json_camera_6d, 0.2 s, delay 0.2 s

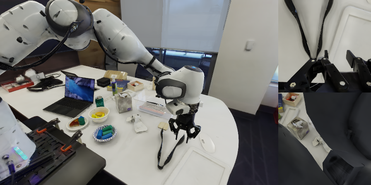R 204 220 644, 1 90 44, 89 19 -42, 44. Camera 642, -2 -89 -45
{"arm": {"position": [0.204, 0.220, 0.644], "rotation": [0.465, -0.393, 0.793, 0.885, 0.192, -0.424], "gripper": 0.044}}

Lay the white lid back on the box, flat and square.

{"arm": {"position": [0.228, 0.257, 0.655], "rotation": [0.699, -0.333, 0.633, 0.715, 0.307, -0.628], "gripper": 0.044}}
